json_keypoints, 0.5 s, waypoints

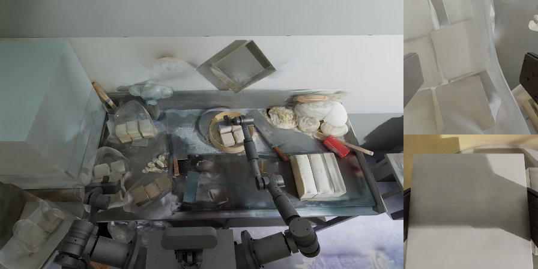R 789 -212 84, 51 13 -85, 23 -97 -1, 75. L 365 454 148, 54 2 -84, 2 -100 -1, 78. Camera -99 -24 1400, 52 -2 -85, -2 -100 1
{"right": {"points": [728.3, -227.1, 186.7, 777.8, -165.5, 84.6, 800.0, -258.2, 84.0]}, "left": {"points": [299.5, 451.5, 248.2, 366.1, 405.4, 147.0, 363.7, 503.2, 148.2]}}

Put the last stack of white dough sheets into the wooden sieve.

{"right": {"points": [728.7, -228.4, 183.2, 779.0, -167.9, 81.2, 800.7, -258.7, 80.8]}, "left": {"points": [299.5, 451.6, 248.2, 366.0, 405.4, 147.0, 363.7, 503.2, 148.2]}}
